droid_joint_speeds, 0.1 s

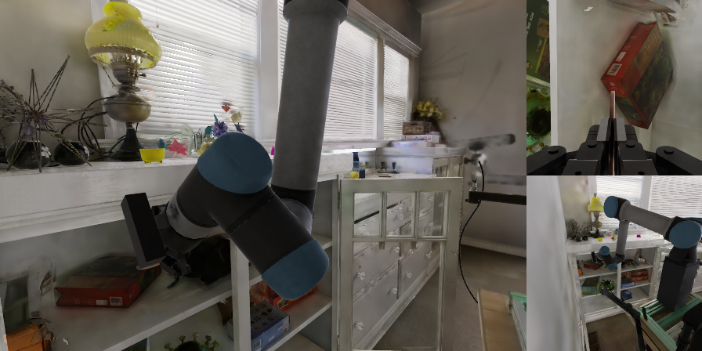R joints -155 -17 100 -222 -114 -70, 616 323 236, 80 -7 -59, 59 -7 81, 3. Camera 193 554 421, 61 -79 -11, -79 -61 -2

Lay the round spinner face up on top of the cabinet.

[0.20, -0.40, 0.70, -0.13, -0.27, 0.29, 1.00]
